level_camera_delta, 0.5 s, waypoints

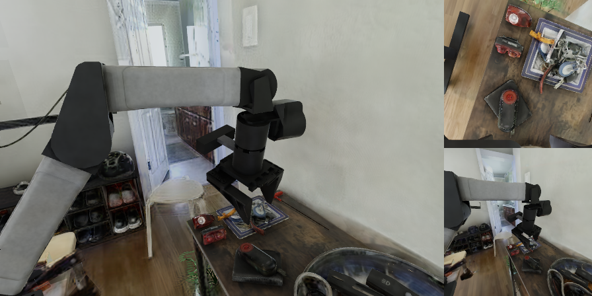R 59 283 417, -11 95 28, 70 -13 70, 74. Camera 438, -2 33 94, 100 6 0

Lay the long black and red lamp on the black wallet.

R482485492499499503500
